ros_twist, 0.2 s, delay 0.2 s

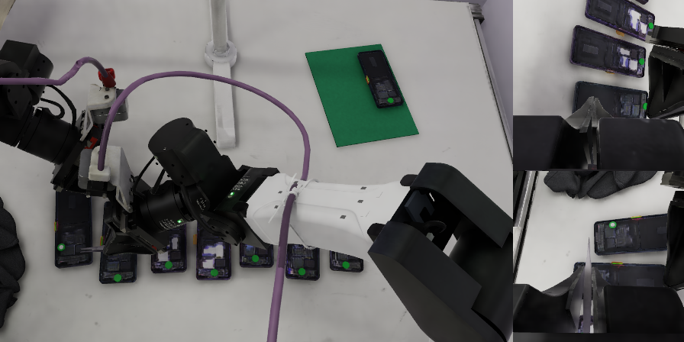R 199 129 70, -18 87 -45, 97 9 -21, 8. L 284 132 62, -15 -82 -55, -88 -14 45, 0. Camera -2 4 722, 44 -11 -89, -2 -99 11

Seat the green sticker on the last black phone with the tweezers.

right_twist: {linear: {x: 0.026, y: 0.034, z: 0.000}, angular: {x: 0.09, y: -0.34, z: 0.46}}
right_gripper: {position: 0.000}
left_twist: {linear: {x: 0.026, y: 0.119, z: -0.008}, angular: {x: -0.02, y: 0.11, z: 0.19}}
left_gripper: {position: 0.000}
